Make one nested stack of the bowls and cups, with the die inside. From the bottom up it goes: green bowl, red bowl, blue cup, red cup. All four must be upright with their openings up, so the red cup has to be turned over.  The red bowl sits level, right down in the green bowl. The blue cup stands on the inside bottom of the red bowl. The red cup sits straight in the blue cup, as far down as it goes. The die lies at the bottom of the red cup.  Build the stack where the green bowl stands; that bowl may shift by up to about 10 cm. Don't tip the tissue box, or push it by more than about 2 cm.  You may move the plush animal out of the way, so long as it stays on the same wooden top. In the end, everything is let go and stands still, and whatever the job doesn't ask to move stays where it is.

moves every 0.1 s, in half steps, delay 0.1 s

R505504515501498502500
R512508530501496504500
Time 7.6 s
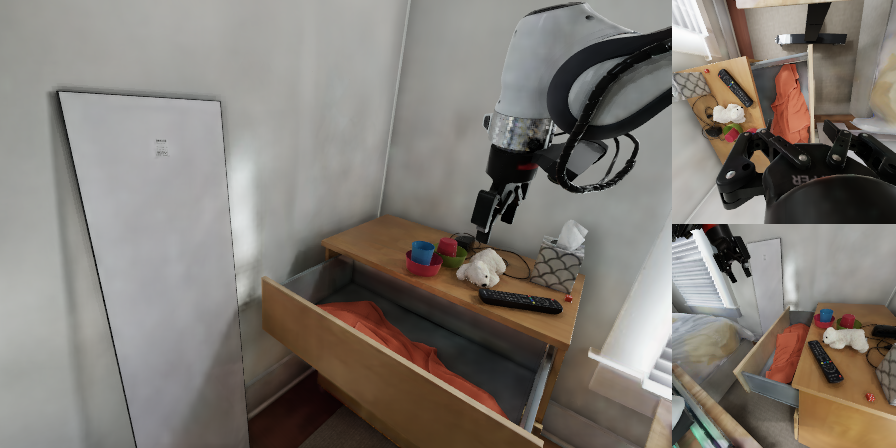C521 R578555389512597520425522437088e650456293

R528518569503492508500
R542528602504488511500
R558538637505484515500
R567546657506482517500
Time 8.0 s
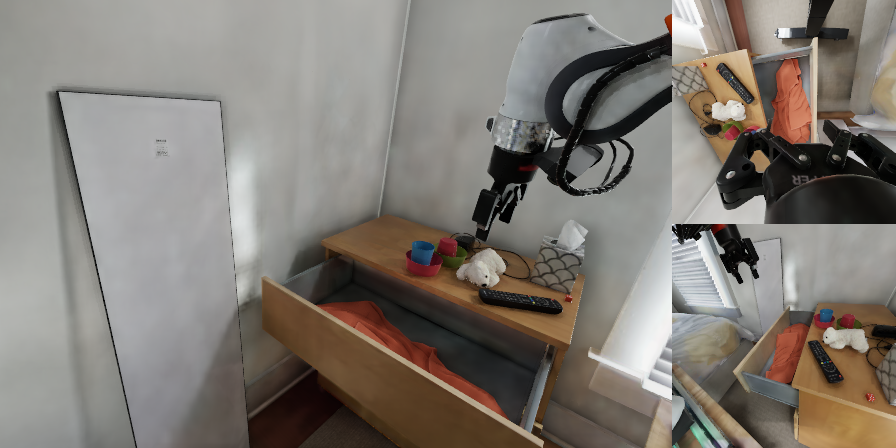C521 R581557397506598521426519435088e650456296

R570550666506480517500
R568550667506478517500
R561548669505478520500
R554544674505478520500
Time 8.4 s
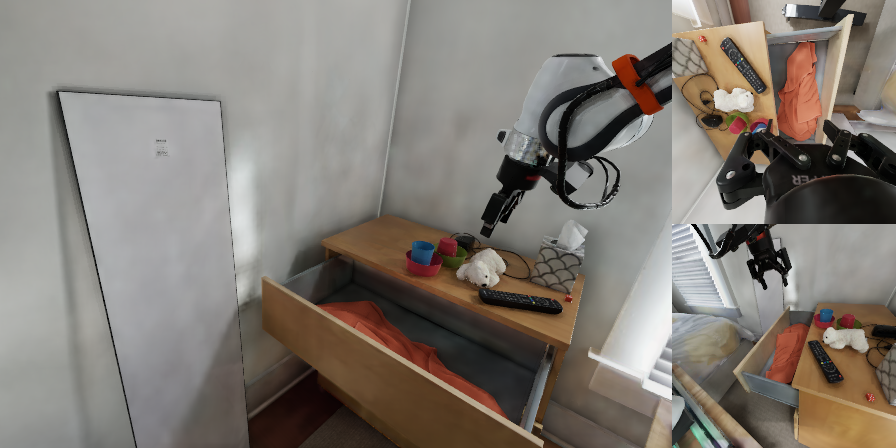C521 R594564420495597524430514430088e646455308

R554542680507478519500
R551544683508478518500
R550544686508478518500
R550546688508478518500
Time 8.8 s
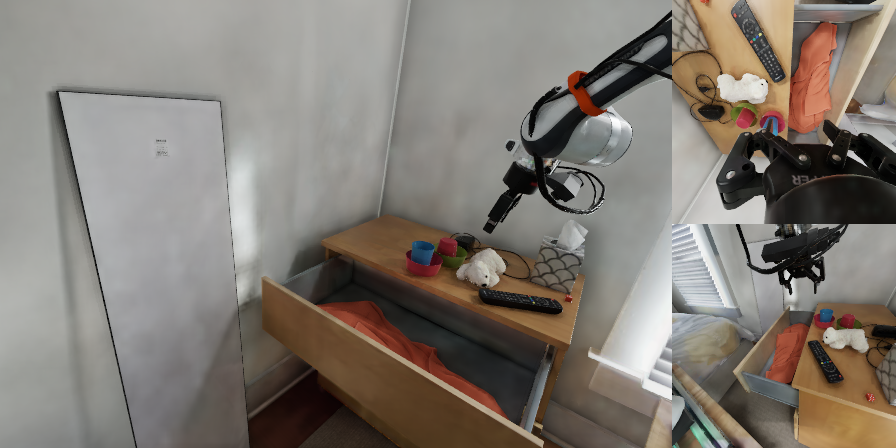C521 R604571443481595524436507424088e640457325

R552548692510478516500
R555550690508478516500
R552554692507476519500
R545558692505476521500
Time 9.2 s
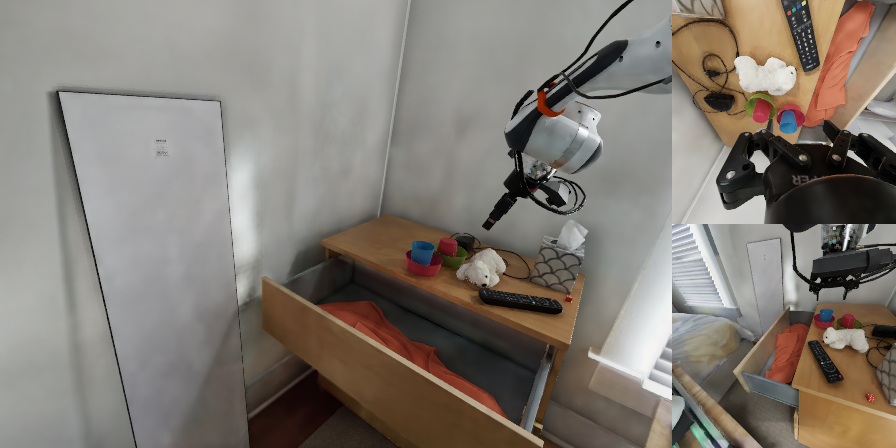C521 R614578467471592526442504419088e633464345

R525570676506474523500
R508580662509476525500
R485574622507480521500
R469562589506484517500
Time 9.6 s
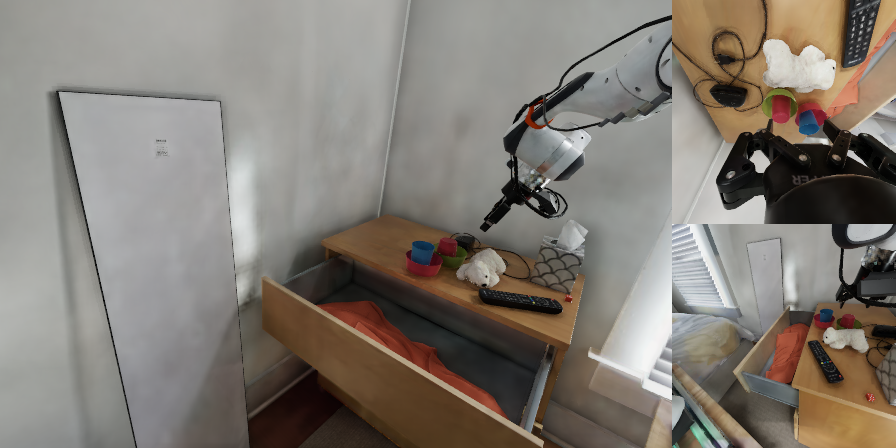C521 R621588488460588524450501414088e634478365

R467534558506488513500
R471506540506490511500
R482490527505494509500
R490482520505494507500
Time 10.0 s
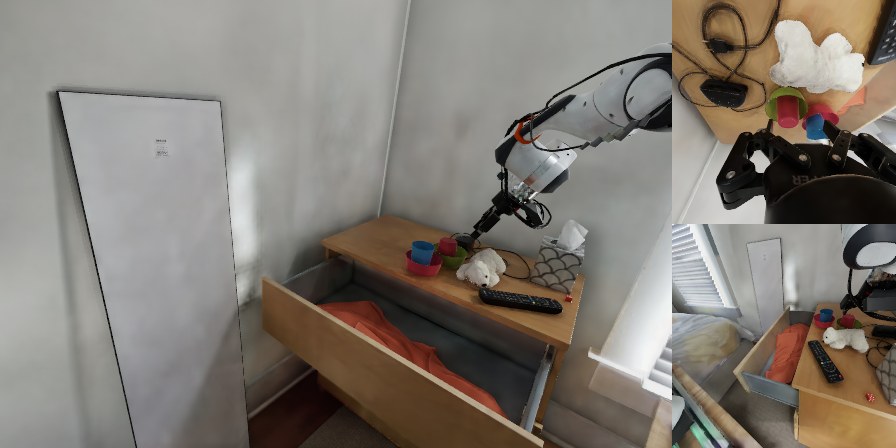C521 R618596495456587523454500411088e635488373

R493484515505496507500
R494488513502496506500
R495492510502496506500
R496498508
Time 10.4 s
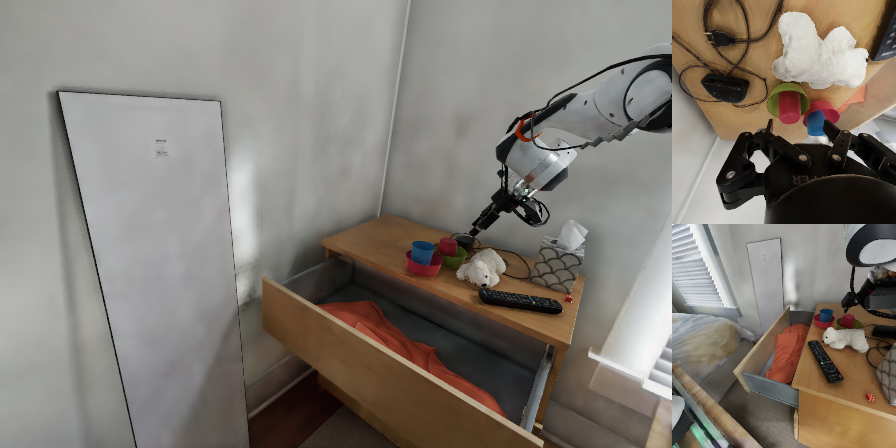C521 R617594496454585523455500411088e635488374

R498500505
hold
hold
hold
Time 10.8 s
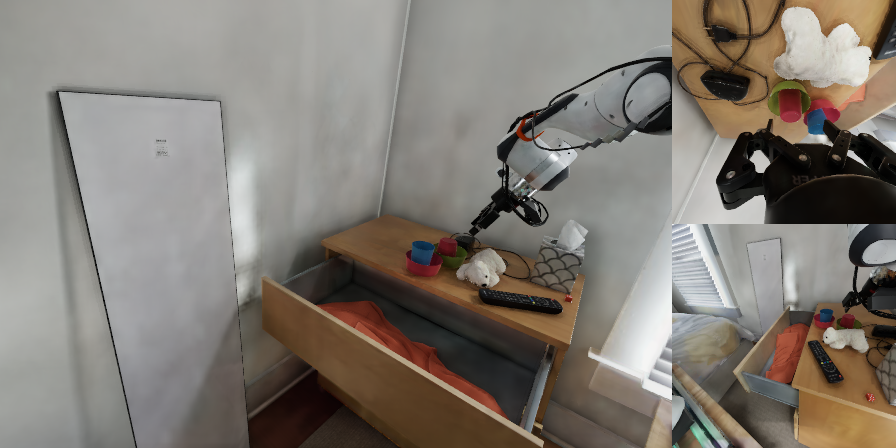C521 R617594497452585523456500410088e636489374

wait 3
R491510503
R481522511
R457548528499502498493
R437572543499502498494
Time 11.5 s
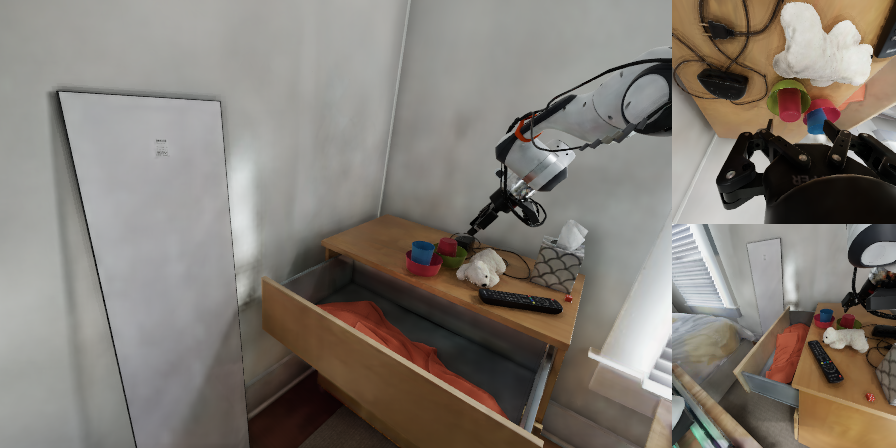C521 R615595497452584523456499410088e636490375

R434584548501504497495
R439588551501506496500
R456576545502508495500
R469560540502508495500
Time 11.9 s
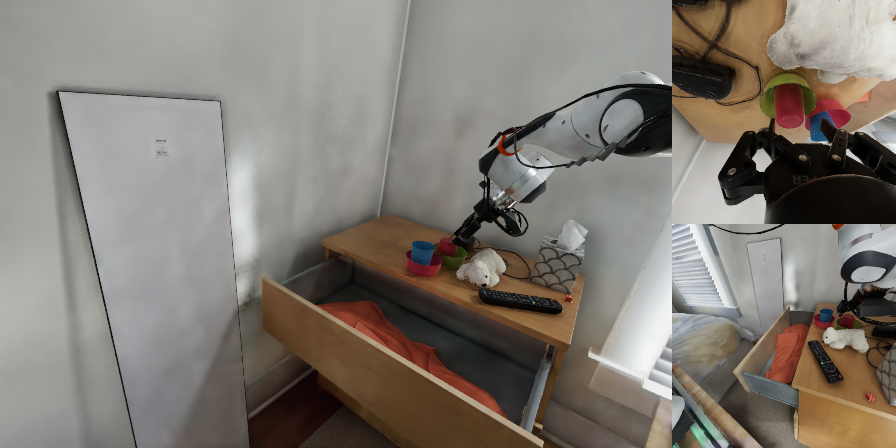C521 R606606501451584521459498409082e633499380

R482536534503508497500
R491520529503508497500
R495508523503508497500
R498502518501508497500
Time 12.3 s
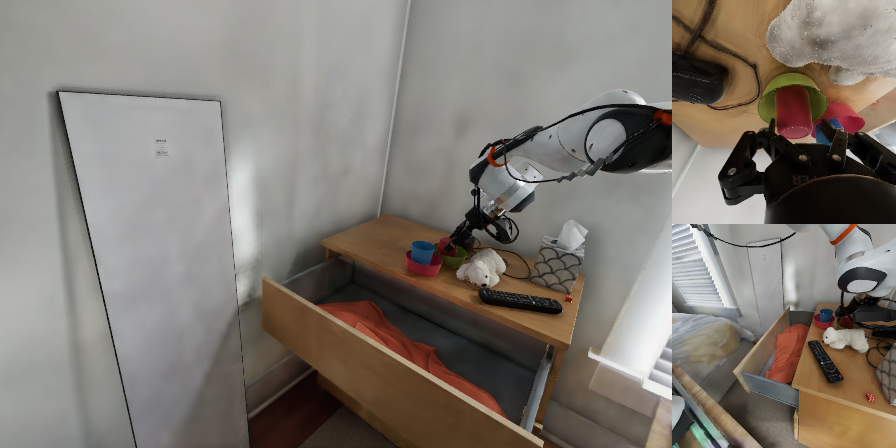C521 R603612504451585521459499409082e632505383

R499502515501508497500
R500502513501508497500
R499504509501508497460
R498504505501504497460
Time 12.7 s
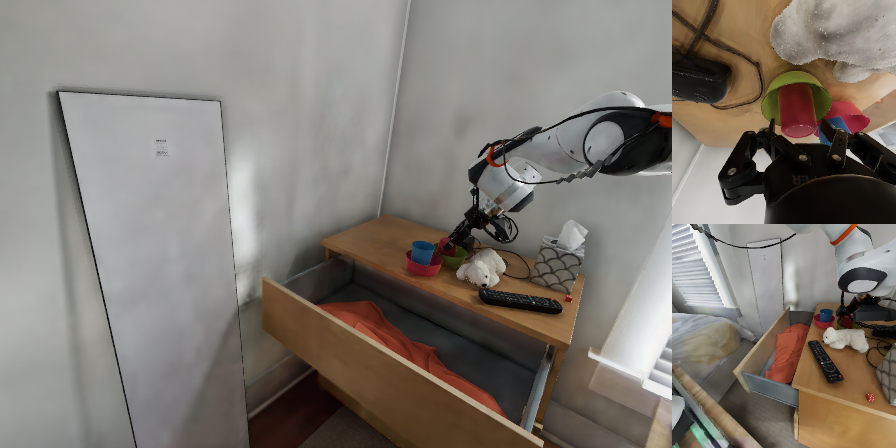C521 R603612505451584523457499410081e632506383

R498504501501502497460
R500502500499500498460
R501502497499500498460
R503502497499500498460
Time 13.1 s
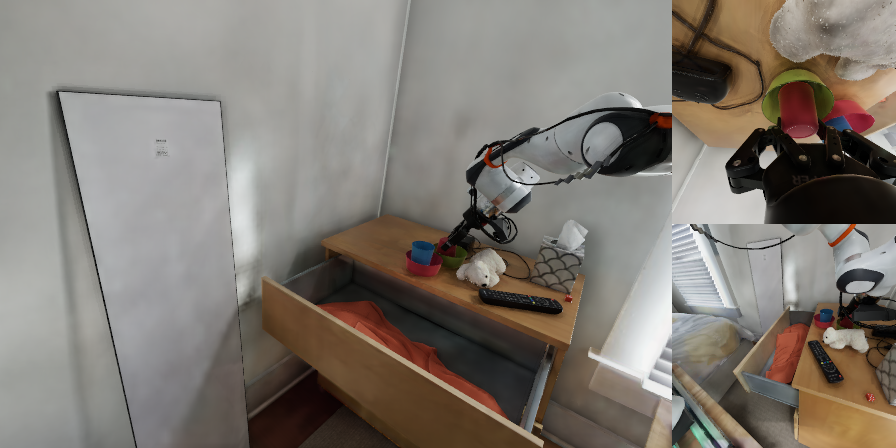C521 R602612506452585524455500411060e631507383

R504502499499500498460
R503502497
R503484497
R503468497499498496490
R503426497500498494490
R502388495499496492490
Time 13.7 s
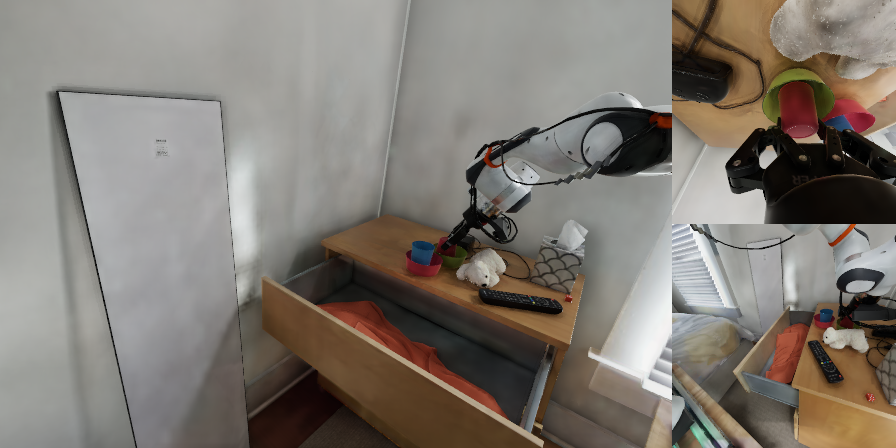C521 R602612507453585524455500411060e631506383

R502354489499494490490
R502338480496492489490
R501356453496484470490
R499382429495476449490
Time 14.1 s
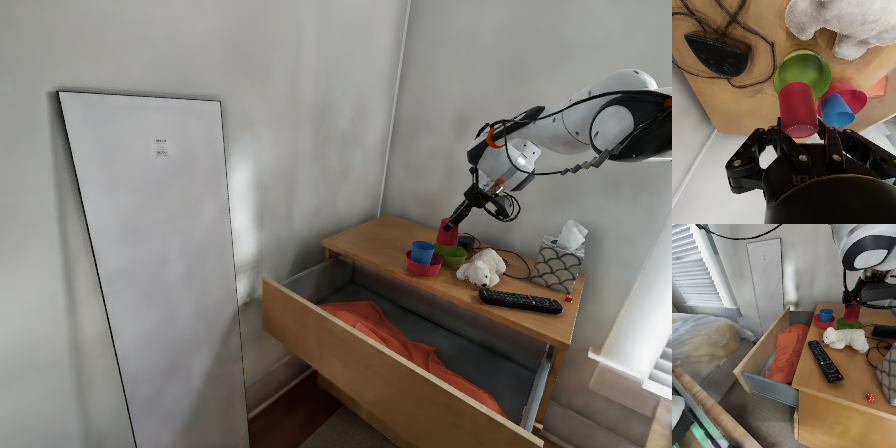C521 R602593509458587526457506410060e629499379

R492432403495470430490
R485470384493466418490
R488500375493464413490
R497516374495464411490
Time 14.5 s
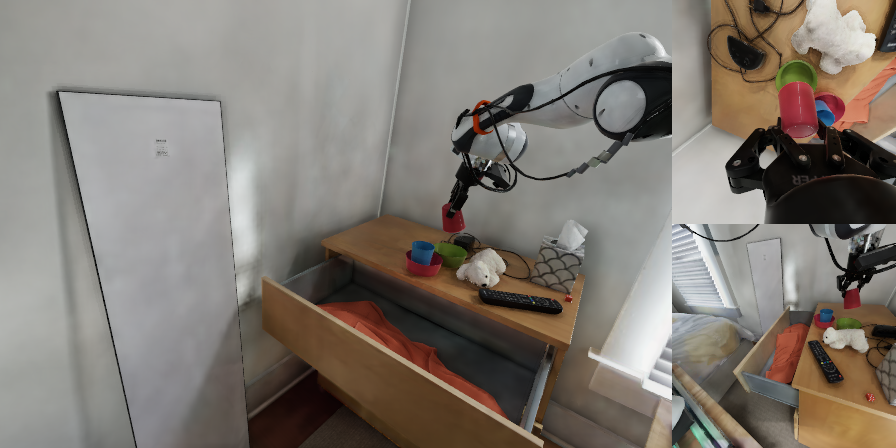C521 R598582501487597523476519405060e620490371

R506532375496464410490
R513540379498464410490
R514554381498464410490
R513566385498464410490
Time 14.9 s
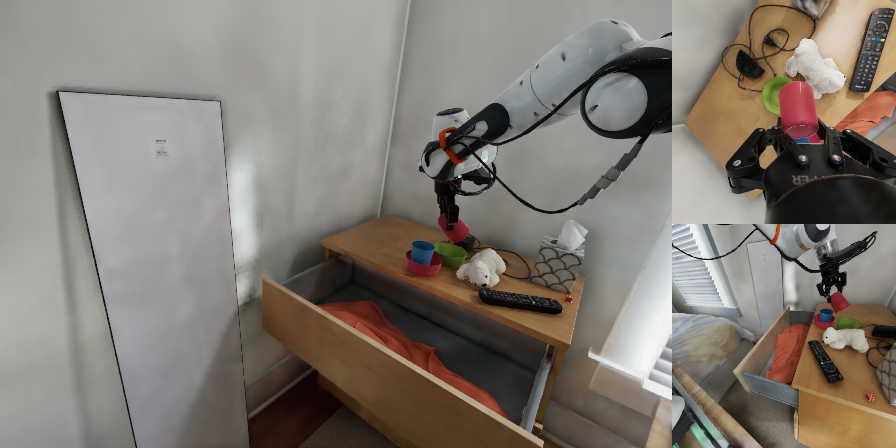C521 R594587486529592525506524403060e605488361

R515582389500466409490
R516592395501466406490
R520592404503470410490
R519586415502472415490
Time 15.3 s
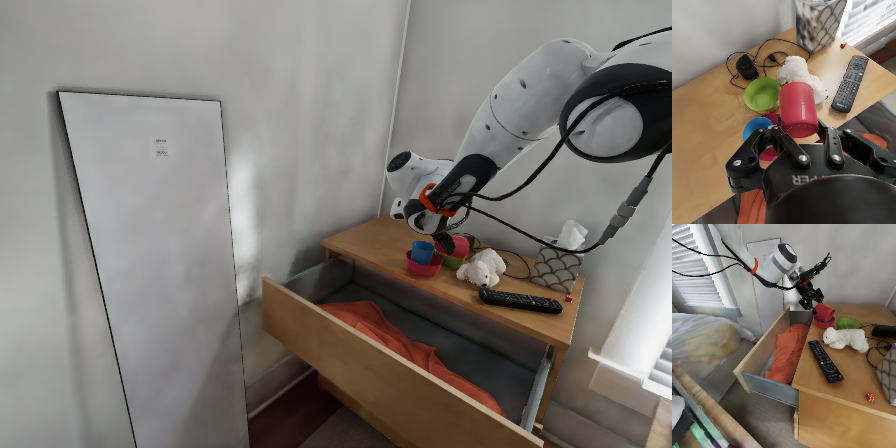C521 R590601469560572535536515408060e589493351

R523562439504478431490
R528538459504486446490
R531506481503494467490
R535484496504500480490
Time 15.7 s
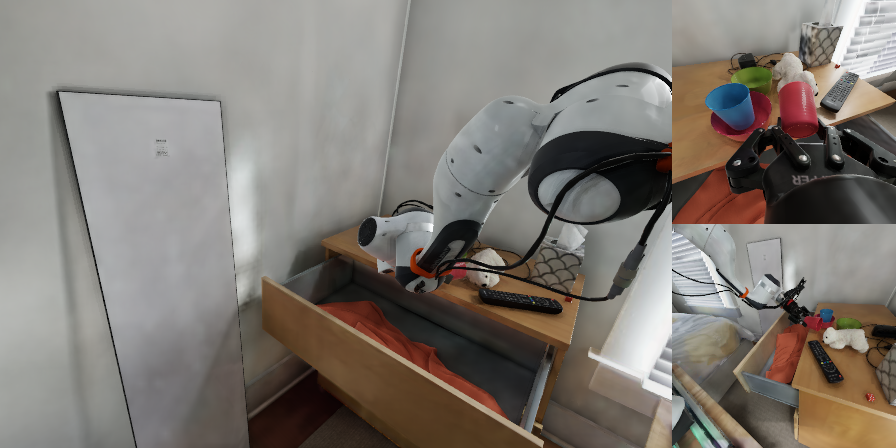C521 R588615459574549546551502414060e577506343

R533472503502504489490
R531470504501506491490
R527474499500506494490
R524478496500506494490
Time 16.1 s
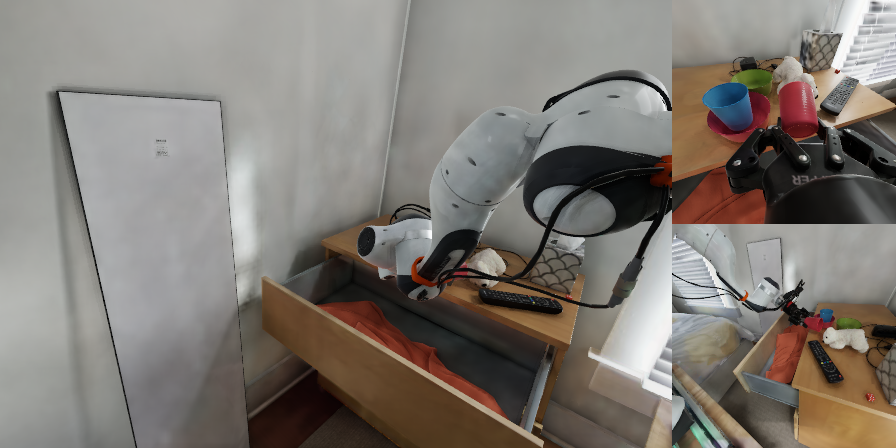C521 R589615459575546547553501415060e575508342

R518482496498504494490
R511488494
R507492495
R502496495
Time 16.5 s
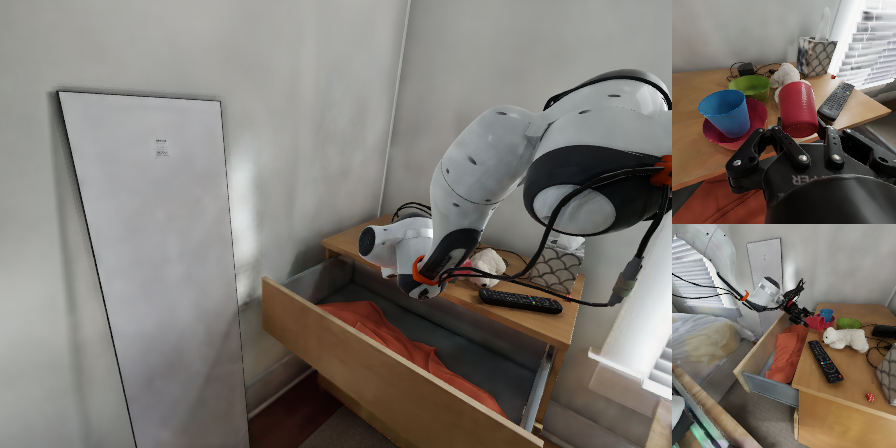C521 R592612459578543546551500414060e575508342

R501500496
R502502495
R502506495
R502506495
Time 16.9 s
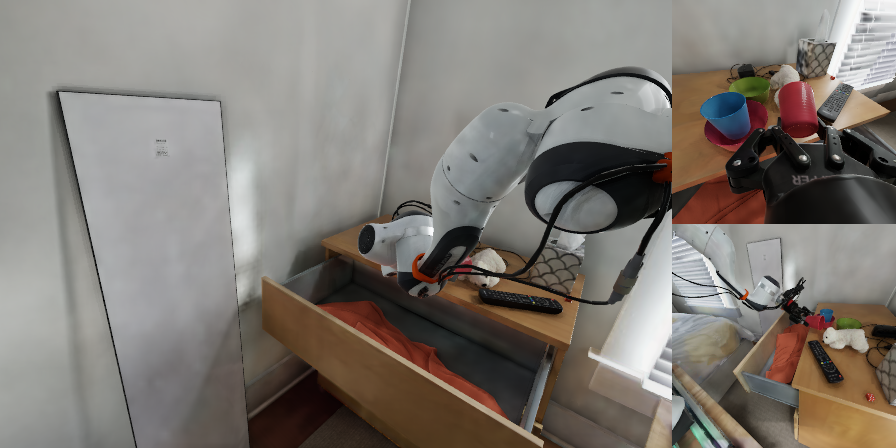C521 R592611459578543546551501414060e575507342

R502506495
R501504496
hold
hold
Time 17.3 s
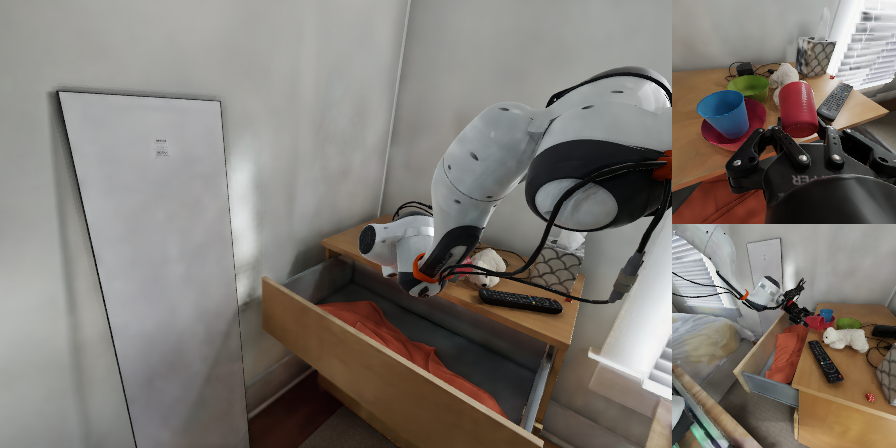C521 R592612459578544545551499414060e576507343

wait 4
R504510505
R506520506
R510536511502502499490
R512550515
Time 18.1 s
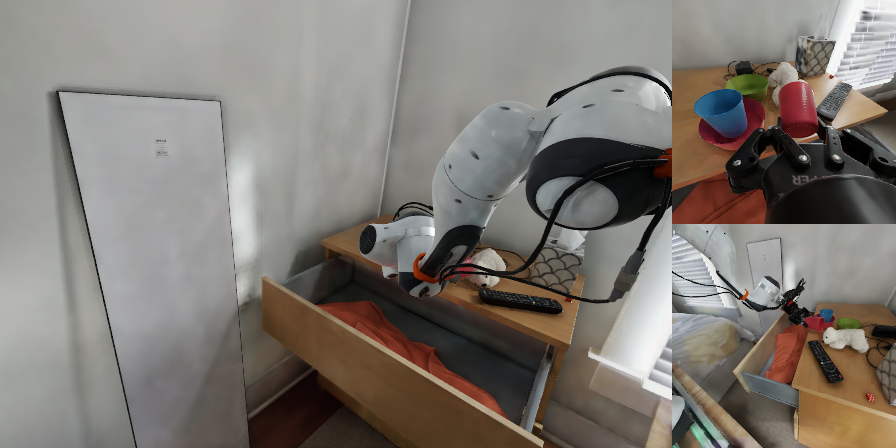C521 R593613458578544545550499414060e576507343

R508554518
R501554521
R493544523507500502490
R489536523509500501490
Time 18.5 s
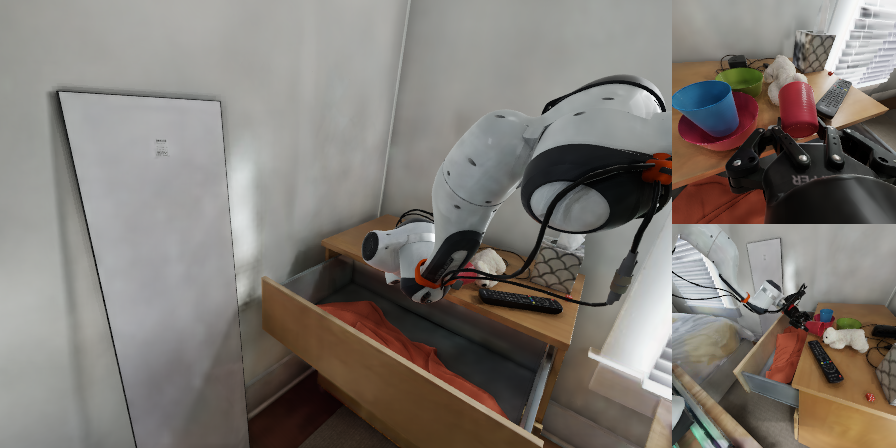C521 R595618457579544543549496413060e576509345

R489528523510500503490
R488524521510500503490
R490520520508500504490
R489520518508500504490
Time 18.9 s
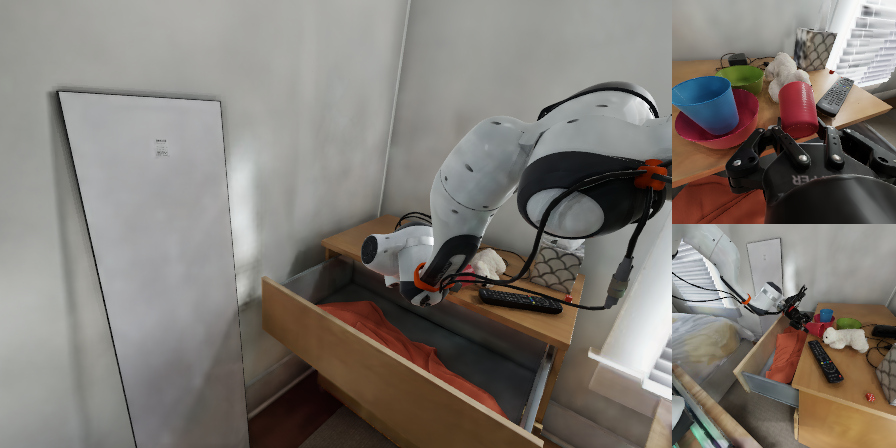C521 R595619458579544543549497413060e576511346

R491520518508500504520
R491520518507500502520
R493518515507500502520
R496514512504500501512
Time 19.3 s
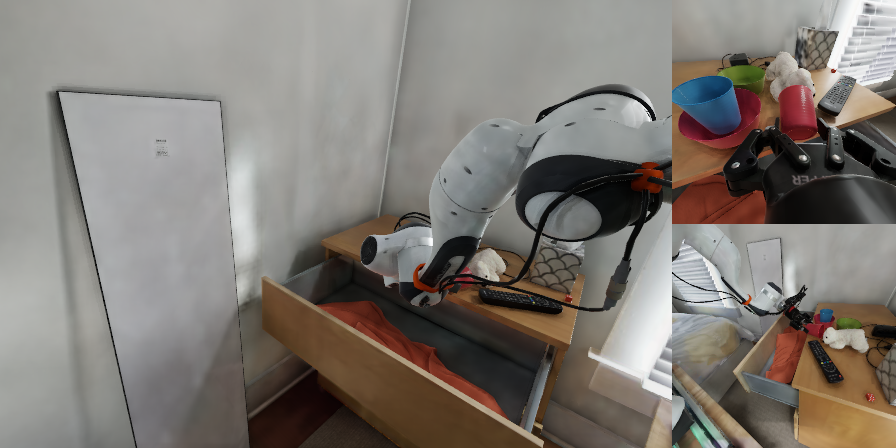C521 R594620459578544544550498413072e576512346

R494494506501500504500
R494472500498500507500
R492436496488502519500
R494408489479504531500
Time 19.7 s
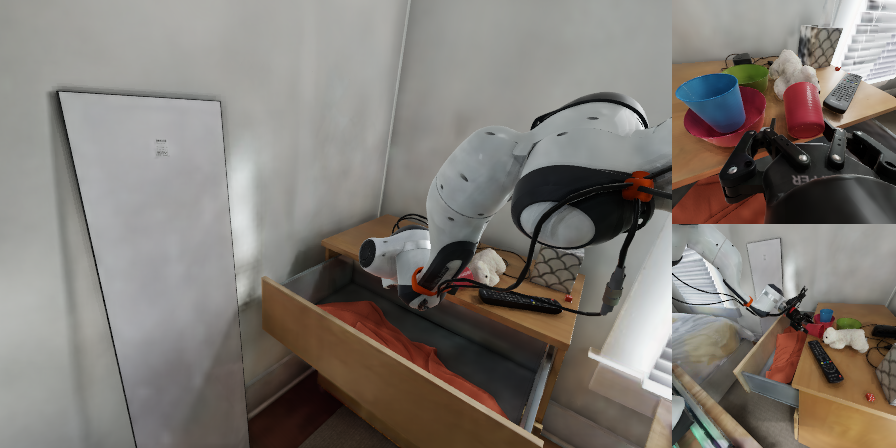C521 R593621461577544545550501414079e576513347

R512406492465504546500
R531418491455504560500
R545440489448502569500
R547458484446500571500
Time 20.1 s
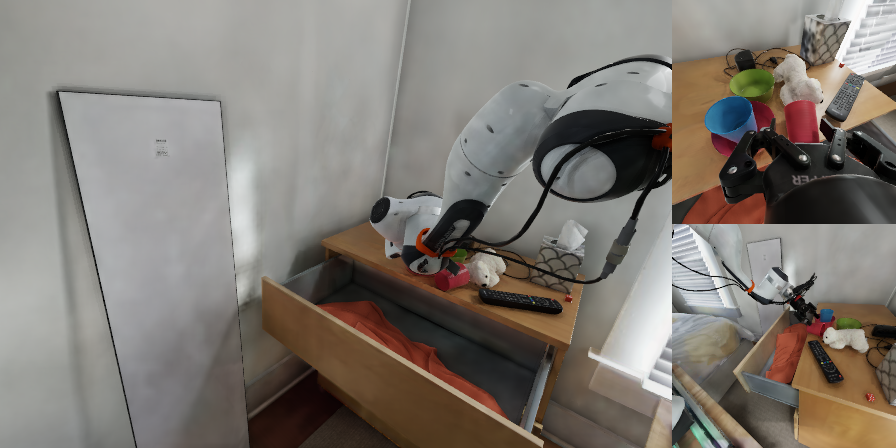C521 R594610466568563538548501412079e585500351

R540472480446498571509
R530480477448496571509
R520490478451494572507
R515496482455494571500
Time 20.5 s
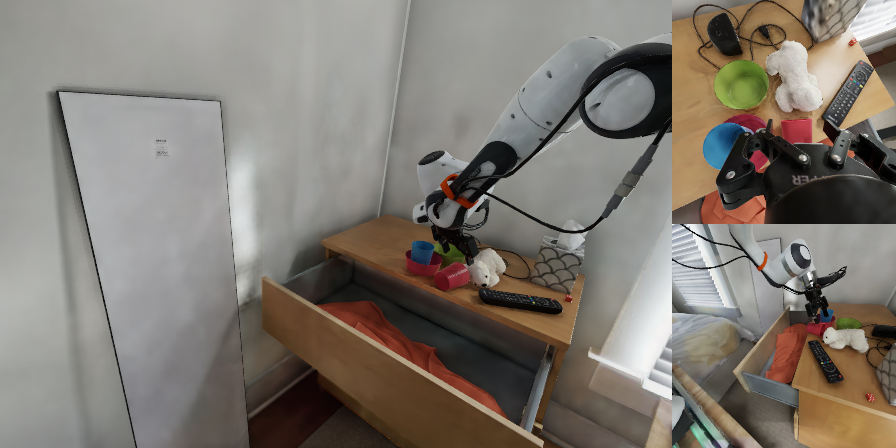C521 R602607469542589516545496411089e605487360

R511498488458494568500
R507500491458492563500
R498500488465492550500
R490500491471490540500
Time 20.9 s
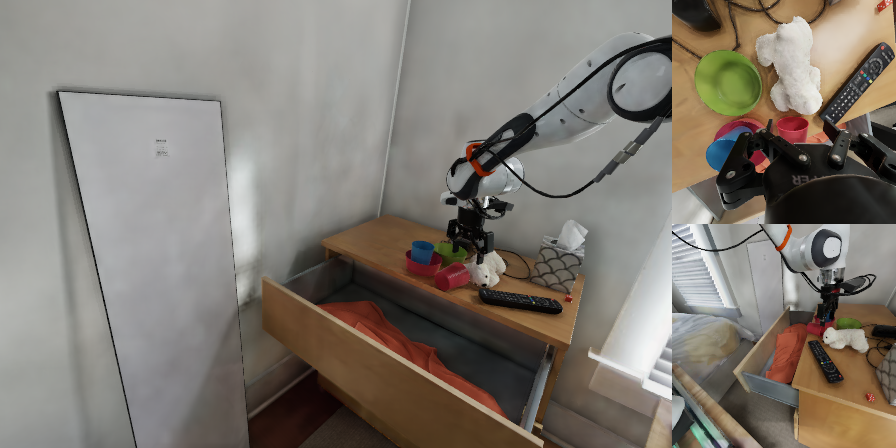C521 R608607470509600498545494411088e620485367

R479504488481490524500
R471506485486490513500
R468506481490490508500
R470502481491490505500
